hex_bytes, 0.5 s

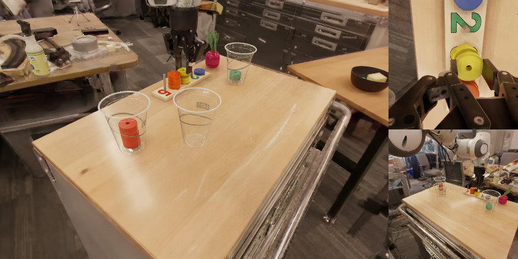R -21 292 665, 0 100 0, 80 0 -60, 36. Camera 348, 2 62 79, 100 -4 0

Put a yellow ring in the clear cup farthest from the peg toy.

690983495800800800FFF
